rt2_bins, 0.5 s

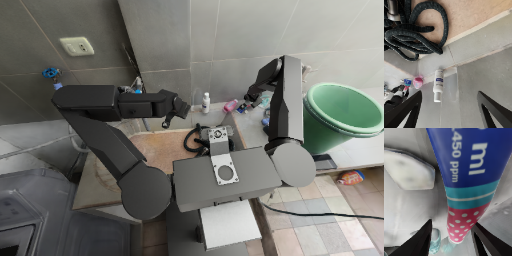R 663 -435 18, 31 -30 -90, 89 43 16, 51. L 491 79 218, 34 -25 -91, 57 82 0, 74. Base. Camera -13 108 781, 58 -10 -81, -18 -98 0

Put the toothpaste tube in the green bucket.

0 128 130 126 116 150 111 225 128 128 128 128 128 128 66 128 128 128
